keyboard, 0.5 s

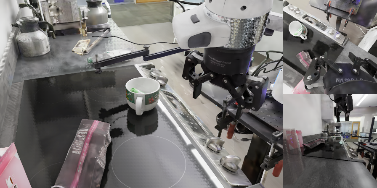R 152 280 405, 9 97 24, 76 9 -65, 89. Camera 515, 0 53 85, 100 0 0

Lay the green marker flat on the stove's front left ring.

> a26 f9 w67 k5 j3 x10
